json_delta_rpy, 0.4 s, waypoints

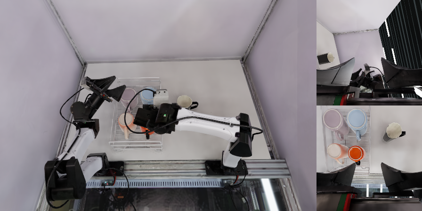R 175 14 232, 70 3 -71, 3 -100 -1, 87. L 286 191 362, 74 -59 32, -22 24 95, 87. Camera -180 -4 953, 51 3 -86, 0 -100 -4

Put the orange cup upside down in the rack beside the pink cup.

{"right": {"position": {"x": -1.8, "y": -24.4, "z": 12.7}, "rotation": {"roll": -1.5, "pitch": -1.3, "yaw": 0.0}, "grip": 1.00}, "left": {"position": {"x": -0.2, "y": 0.0, "z": 0.2}, "rotation": {"roll": 0.0, "pitch": -0.1, "yaw": 0.0}, "grip": 1.00}}
